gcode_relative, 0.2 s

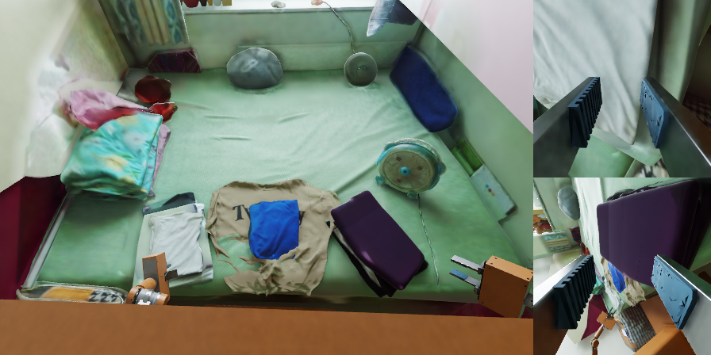R 340 -580 213, 66 57 -49, -45 -22 -87, 46. L 341 381 60, 48 10 -87, -85 -19 -49, 32. Base. Camera 61 0 1015, 61 2 -79, 3 -100 -1

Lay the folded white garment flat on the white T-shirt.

T1 G91 G1 X0.0 Y0.0 Z0.0 A0.0 B0.0 C0.0 S46.1
T2 G91 G1 X-6.9 Y-0.9 Z19.1 A0.1 B0.2 C-0.1 S33.5
